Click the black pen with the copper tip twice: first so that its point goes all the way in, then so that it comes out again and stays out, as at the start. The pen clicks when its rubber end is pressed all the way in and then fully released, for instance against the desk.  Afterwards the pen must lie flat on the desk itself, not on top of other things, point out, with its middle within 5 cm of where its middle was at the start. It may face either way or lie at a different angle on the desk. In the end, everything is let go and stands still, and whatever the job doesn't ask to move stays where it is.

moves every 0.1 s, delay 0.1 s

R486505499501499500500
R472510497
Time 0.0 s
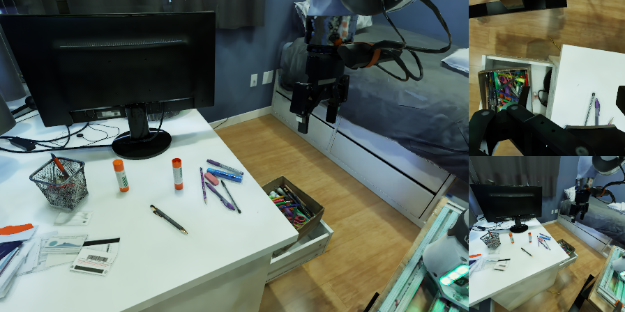C537 R549575377507599485418497442088e636469321

R470510497501499501500
R461512497501499501500
R455514498501499502500
R450515498502499502500
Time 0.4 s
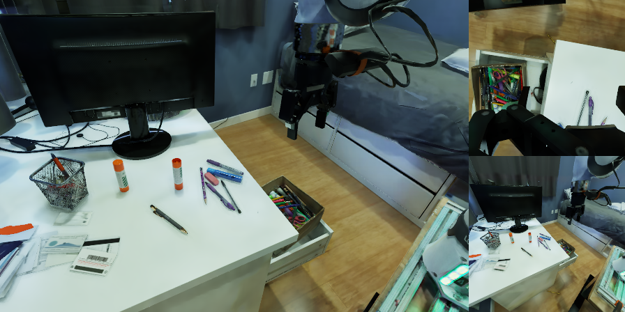C537 R543578376506599487420497440088e632468324

R459512498
R458513498501500501495
R456513500502499501495
R451515500503499501500
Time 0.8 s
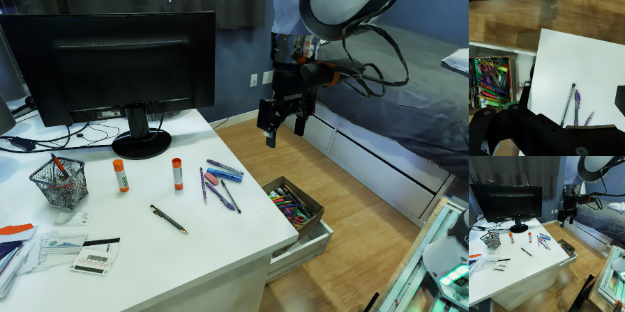C537 R531583374505599488421496439085e625468330

R461512501
R459514500502499501500
R457515501502499501500
R452517501503499502500
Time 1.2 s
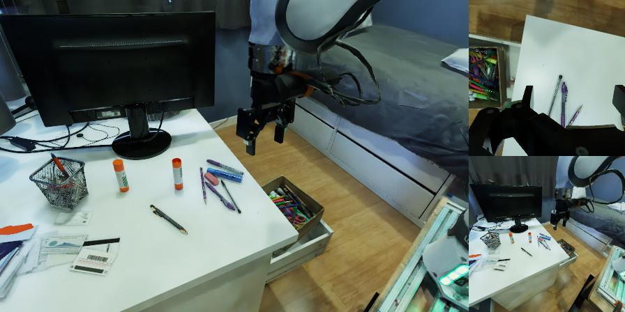C537 R519587373503599490423496437083e616469336

R461514501503499501500
R459516500503499501500
R457517500503498501500
R452519500503498502500
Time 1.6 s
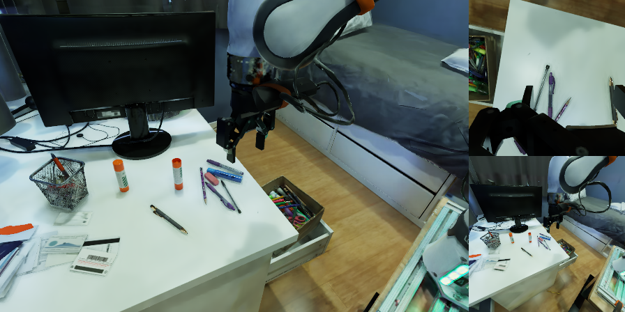C537 R510592372503600492424497435083e609471341

R460515500502499502500
R459518500503499502493
R457520501503499502493
R453522500504498502500
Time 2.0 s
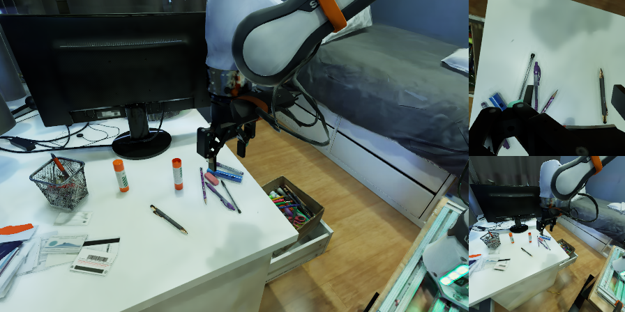C537 R500597371501600494426497433078e601475345

R461517499503499502500
R460520499503498502500
R459522500503498503500
R455525501504497503500
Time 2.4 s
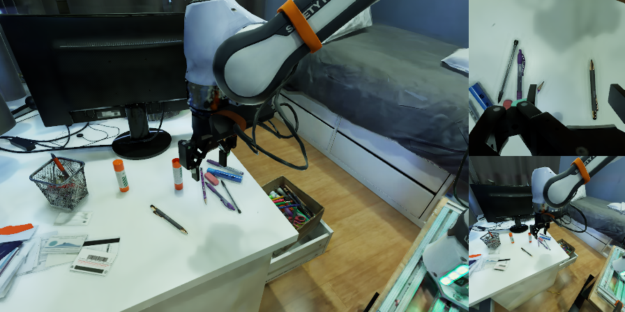C537 R490603370500600497428497431076e592480349

R463521501503498503500
R463524502504498503494
R463527503504498503494
R460531503505497504500
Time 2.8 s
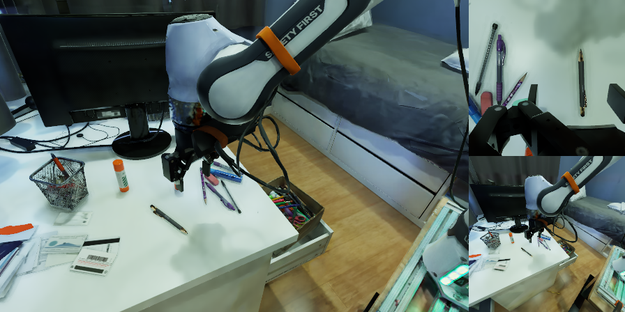C537 R481610369497600499430497428072e585485352

R467525503504498503500
R470528504505498503500
R473528505505498503500
R475527505505497504500
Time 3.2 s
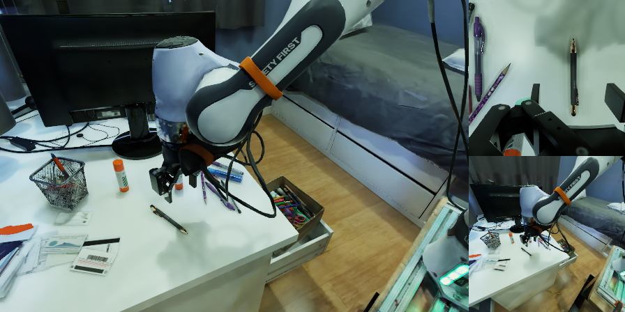C537 R473620368495600502433498426070e577492354

R477525504505497504500
R480521504504498503500
R484514505504499502500
R486511505504499502500
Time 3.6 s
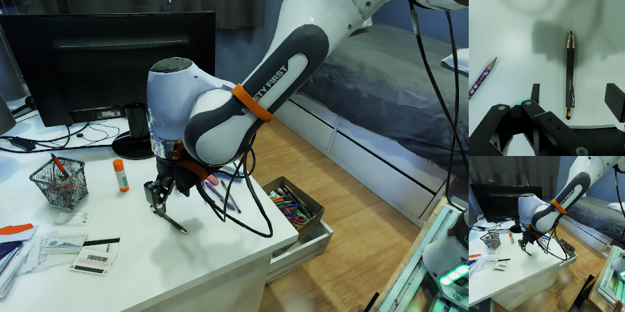C537 R469627368493600505436499423070e573497354

R488509506504500503500
R490508506503500503500
R491509505503500502500
R492509505503499502500
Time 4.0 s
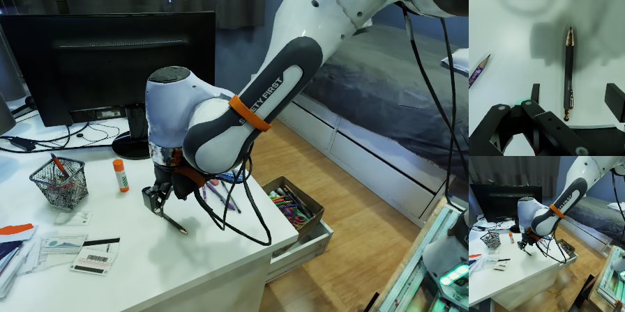C537 R468630368491599506436499423070e571499354

R492509505503499502500
R492507505503499502500
R492505505503500502500
R492502505503501502500
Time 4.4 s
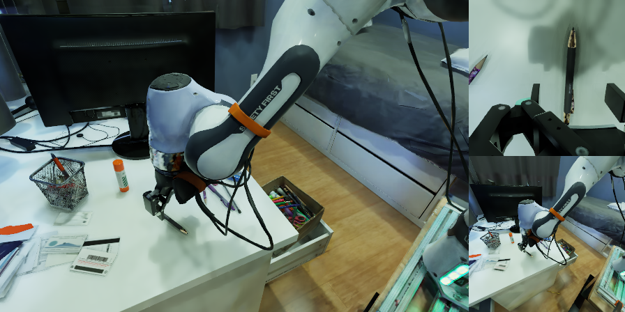C537 R468632368491599507438499422070e570500355

R493500504502501502500
R493499504
R493499505
R494499505
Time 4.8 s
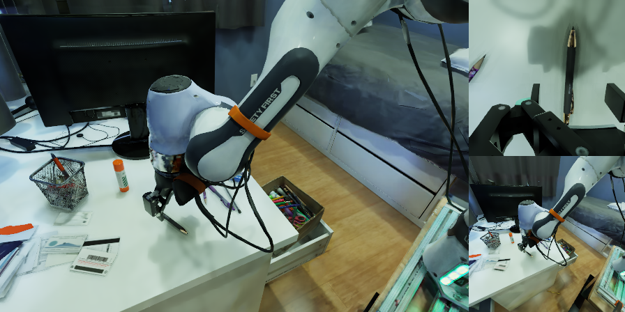C537 R467633368490599507438499422070e569501354

R495499504
R496500502
R498500501
hold
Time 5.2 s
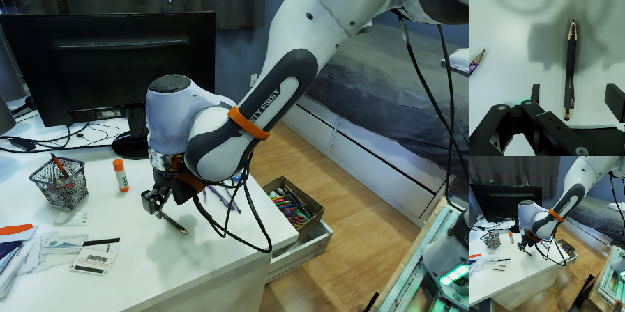C537 R466632369489599508437500422070e569501354

hold
hold
hold
R500503499500500500486
R500506498500499500486
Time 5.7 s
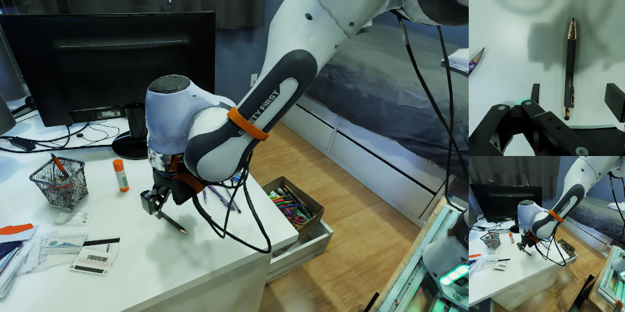C537 R466633370489599509437500422067e569501354

R500506498500499500490
R500508497500499500486
R500508497500499500487
R500506498500500500488
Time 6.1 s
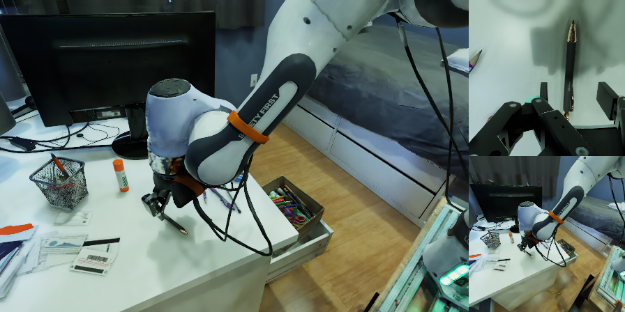C537 R466634369489599509438500422050e568502354

R500507498500500500488
R499508499500499500491
R499506499500499500491
R499507499
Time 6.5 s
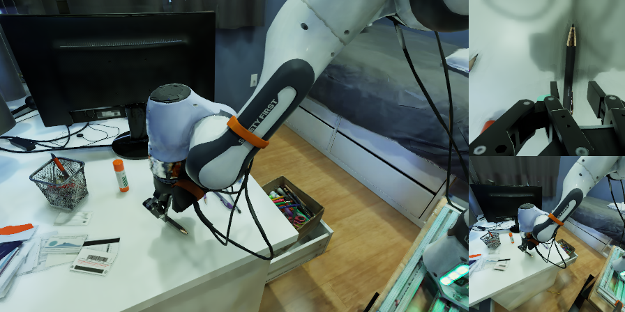C537 R466636368489599508438500421035e568503354

R499508499
R499507500
R499508500
R499508500
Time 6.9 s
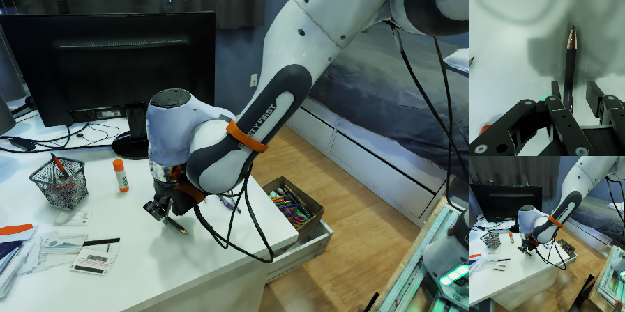C537 R466639368489599508438500421033e567504354

R499507500
R500506500
R500505500
R500504500
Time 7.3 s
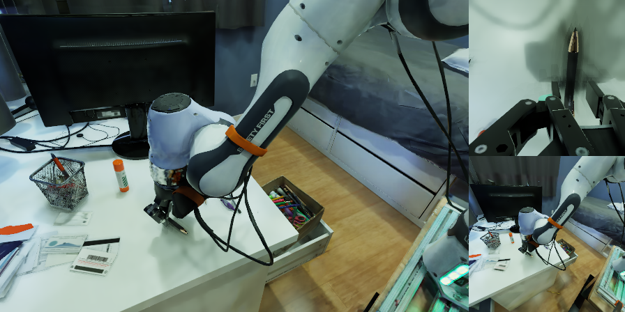C537 R466641368489599508439500421033e566506354

R499504500
R499505500
R499505500
R499506500
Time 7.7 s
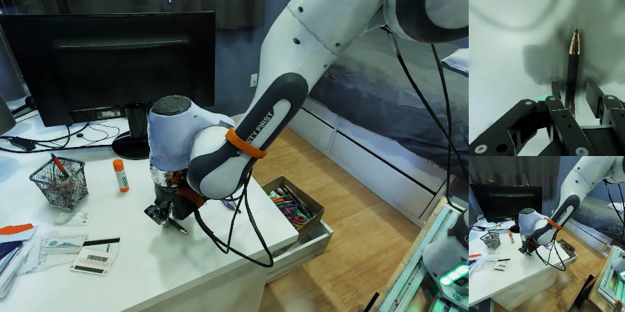C537 R466642368489599508439500421033e565506354

R499505500
R499505500
R500506500
R500508500
R500509500
R500500500
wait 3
R500500500500500500467
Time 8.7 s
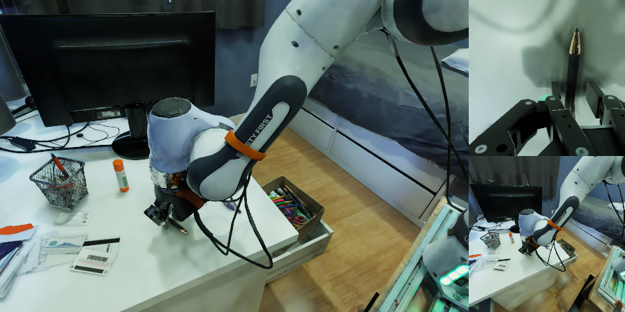C537 R465643368489599509439500421033e565507354

R500500500500500500467
R501500500500500500470
R501501500500500500480
R502501500500500500490
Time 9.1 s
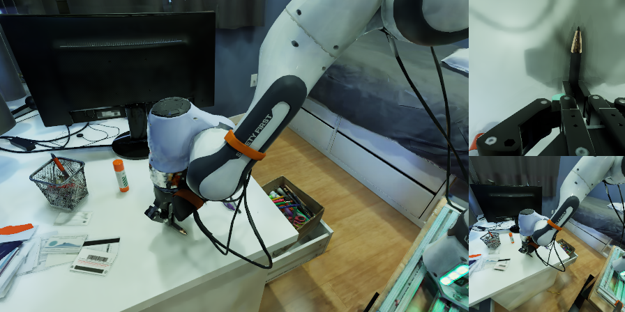C537 R465643368488599509439500421010e565507354

R502501500500500500491
R502501500500500500491
R502501500500500500491
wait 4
R502495500498501499491
R503489500496503498491
R505482499490507495491
R506475497484511492491
R509469495479512490491
